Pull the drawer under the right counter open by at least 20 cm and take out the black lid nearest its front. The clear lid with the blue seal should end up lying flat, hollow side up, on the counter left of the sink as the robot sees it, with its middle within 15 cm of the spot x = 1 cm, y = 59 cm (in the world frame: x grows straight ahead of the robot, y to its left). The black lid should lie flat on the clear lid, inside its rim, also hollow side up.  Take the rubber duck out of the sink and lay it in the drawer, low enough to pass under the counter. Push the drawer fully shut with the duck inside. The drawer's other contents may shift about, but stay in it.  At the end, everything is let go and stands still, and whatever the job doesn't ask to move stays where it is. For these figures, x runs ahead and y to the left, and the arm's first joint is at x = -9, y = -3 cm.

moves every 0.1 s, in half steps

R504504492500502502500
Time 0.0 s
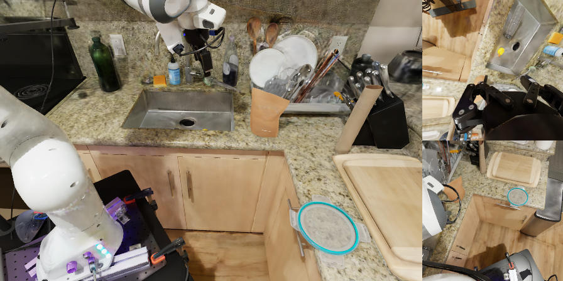C540 R491578445511594533463473589089e406499334

R510506484500504502500
R522514466500510506500
R532520448498514510500
R548532418498522516493
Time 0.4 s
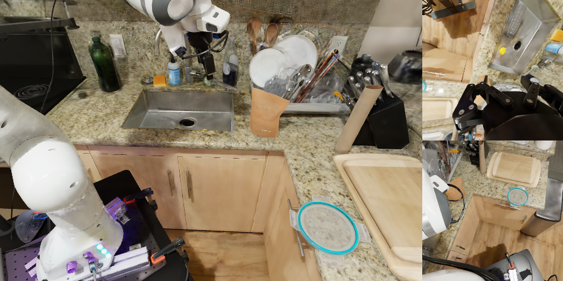C540 R495580441511594533467472590088e407499334

R560542396498530520493
R570550374498534524490
R574554364498538526500
R576556360498538528491
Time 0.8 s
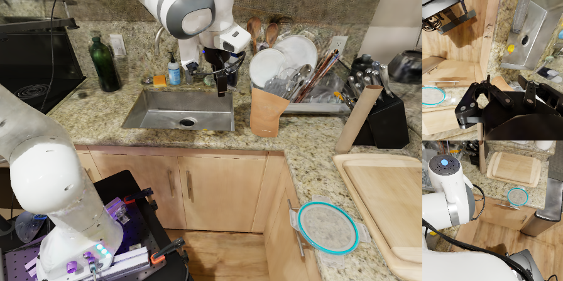C540 R505586425507595530484471594077e408499333

R576556360498538528495
R576556362498538528491
R578556364498538528495
R580556366500538530492
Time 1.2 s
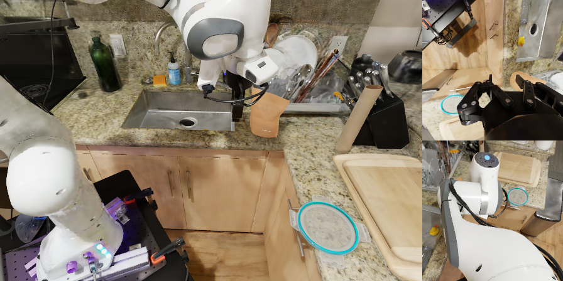C540 R519596400500596528511472595067e415498334

R582552368500538530495
R588550370500538530491
R592550372500536530495
R594552372500536530491
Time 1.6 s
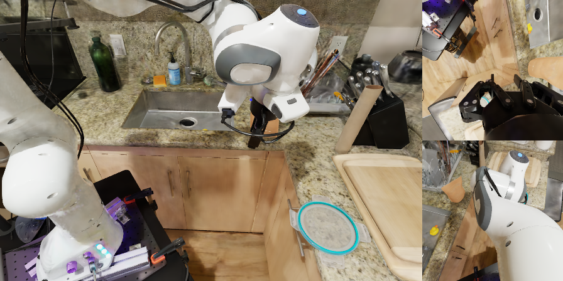C540 R531605378493596528535476591058e426499336

R596554372498536530495
R598554372498538530492
R598556372500538530495
R598562374500540530491
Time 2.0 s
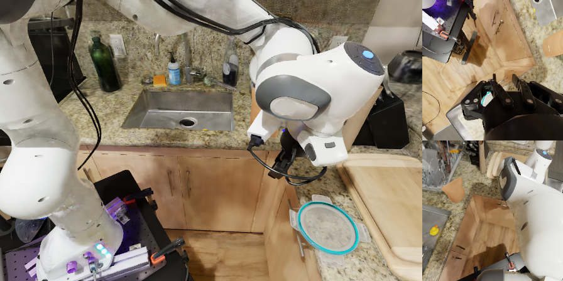C540 R543613357486595529555483582049e442503338

R598568376498540532500
R592576388498540530494
R586582402498540530500
R572582424498534526500
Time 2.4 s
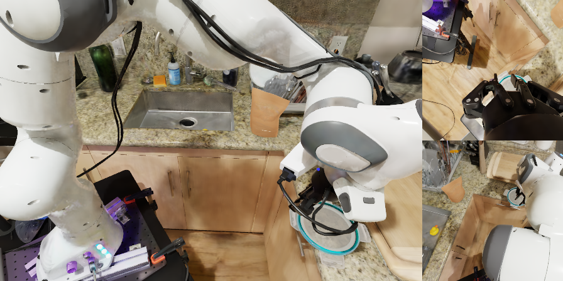C540 R554625339480593531571492570042e460512338

R560580442498530524500
R544564462500524520500
R534548476500518516500
R524522488502512510500
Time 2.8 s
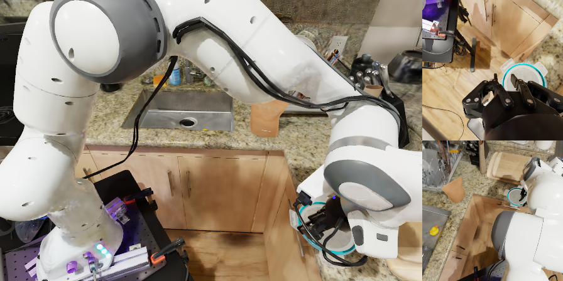C540 R560637332476591533579499562042e472521337

R516504496502508508500
R510490502502506506500
R506486502502506504500
R504486502502506504500
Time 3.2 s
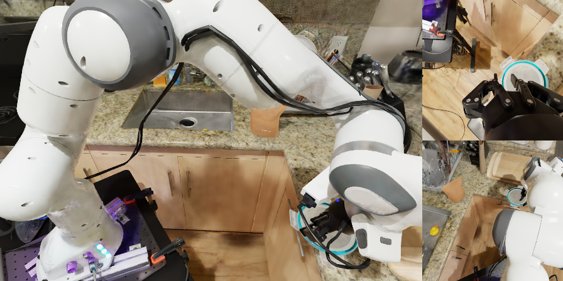C540 R561638332475591533579500561042e474523337

R502490502502506504500
R502492500
R502496500
hold
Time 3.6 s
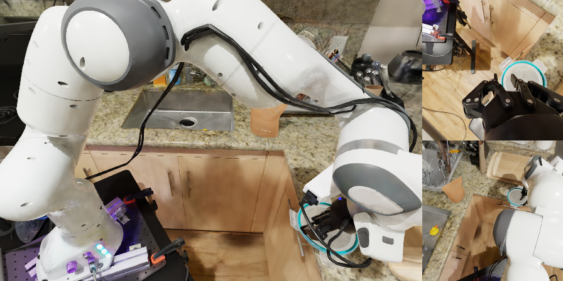C540 R561636332475591534581500559042e474523337

hold
hold
hold
hold
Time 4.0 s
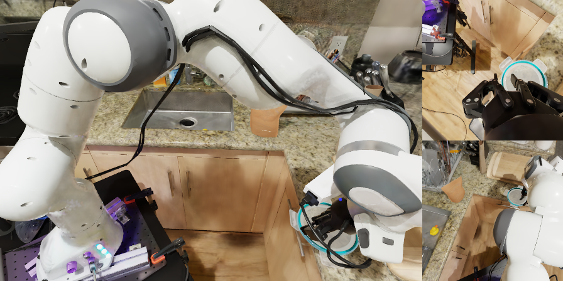C540 R562637332475590534581500559042e474524337

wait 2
R506516498
R512532494500504500500
R516552490
R520568488500506498500
R520568488
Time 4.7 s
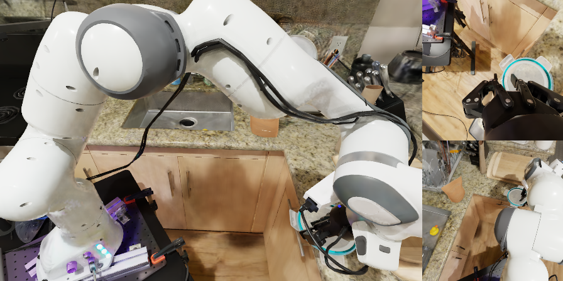C540 R562642331474590536582502557042e477527337

R518562492
R516542494
R516522496498498494500
R514508496500498494500
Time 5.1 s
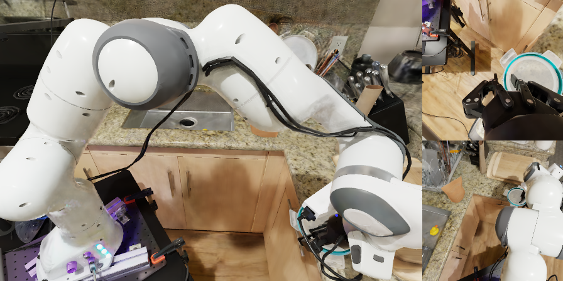C540 R563649331473590535583503556042e480530337

R514502496500498492500
R510502496500498494500
R508504498500498494500
R506504498500498494460
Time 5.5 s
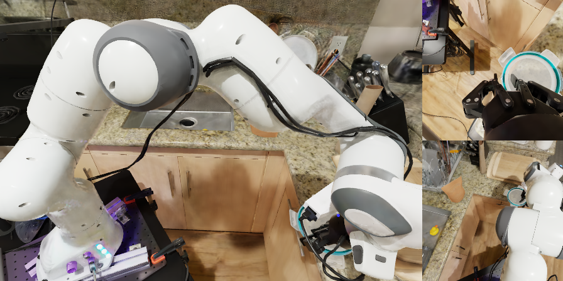C540 R564649331475590535583501555041e480530336

R504504498500498496460
R500502498500498498460
R496502498500498498470
R496502500500498498479
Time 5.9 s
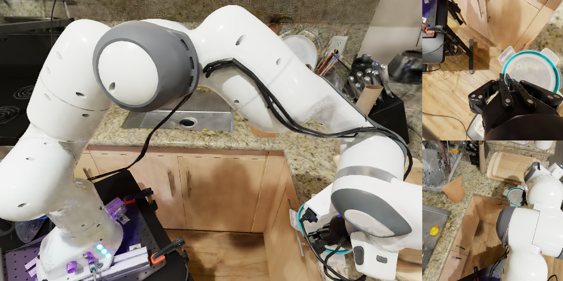C540 R565649330476590535583500556011e480530336

R496502500500500500488
R494500502500500500489
R494500502500500500489
R494500502500500500489
R496498502
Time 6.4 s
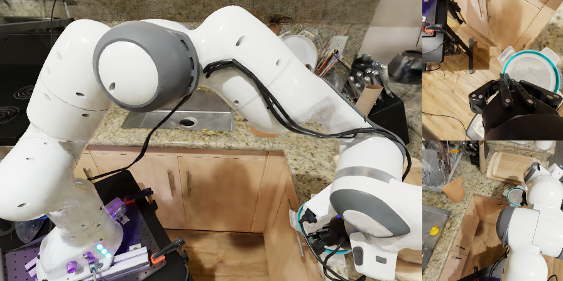C540 R565649330476590535583500556011e480530336

R496498500
R496498500
R496498500
hold
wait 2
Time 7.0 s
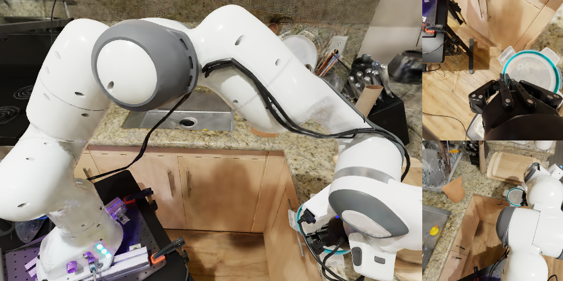C540 R564649330476590535583500556011e479530336

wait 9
R500480506
R498462510
R488438524
R476418536500498502490
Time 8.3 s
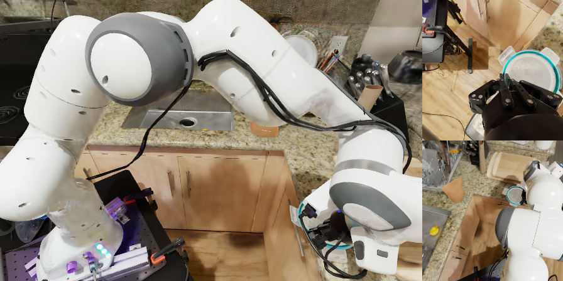C540 R565645332478591536582498557011e477527337

R454422552498492504490
R432432564496488506490
R404454584496482508490
R384472600496478508490
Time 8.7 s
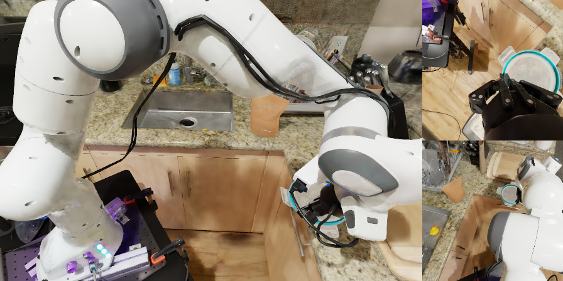C540 R558635343475591534577497564011e469520340

R370482610496474508490
R366488614494470504490
R366488614494470500490
R368486614496470500490
